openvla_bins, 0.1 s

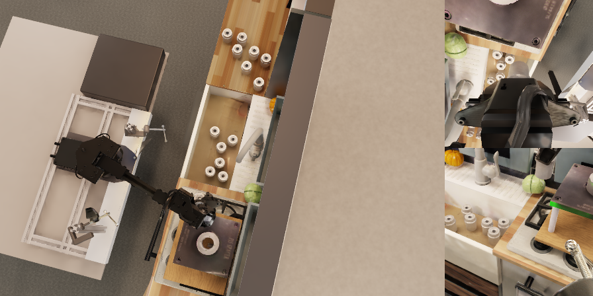R -59 130 1033, -5 -15 99, -100 4 -4, 34. Camera 1241, 0 -21 -98

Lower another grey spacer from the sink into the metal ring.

131 142 119 127 132 153 0
